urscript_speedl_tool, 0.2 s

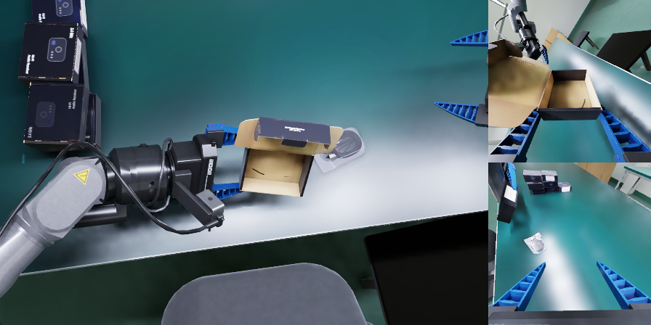R 338 890 337, -71 64 29, 28 -12 95, 101. L 14 920 196, 94 31 16, -15 76 -63, 91. Camera 1037, 0 98 21, 100 0 0

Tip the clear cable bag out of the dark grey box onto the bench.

speedl(in_tool([0.000, 0.000, 0.000, 0.00, 0.00, 0.00]), a=5) # right
rq_move(0) # right
speedl(in_tool([-0.054, 0.115, -0.074, -0.04, 0.04, -1.39]), a=5) # left
rq_move(41) # left
